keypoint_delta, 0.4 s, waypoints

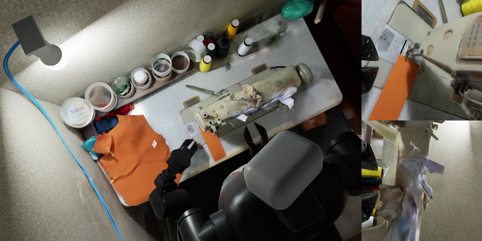R 288 1161 75, -45 -41 80, 89 -11 44, 33. L 53 1222 10, 45 70 55, 78 0 -63, 7. Camera 1269, 0 100 8, 100 0 0

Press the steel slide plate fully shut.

R500500500504500502496500498 L491502531484510501490510494
